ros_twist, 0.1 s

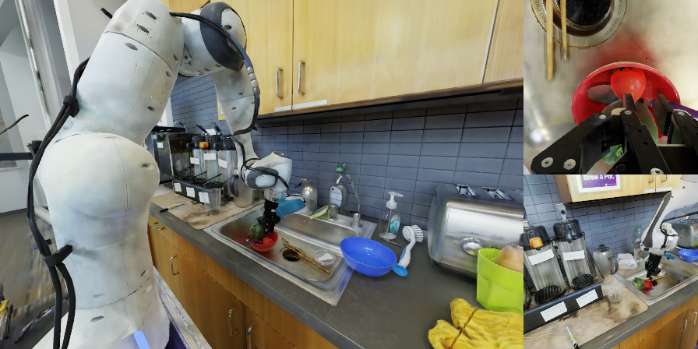R 517 89 -23, 6 24 -97, -99 13 -2, 25. Camera -32 -372 367, 73 66 -19, 66 -75 -2

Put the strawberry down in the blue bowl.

twist: {linear: {x: 0.000, y: 0.000, z: 0.000}, angular: {x: 0.00, y: 0.00, z: 0.00}}
gripper: {position: 0.024}
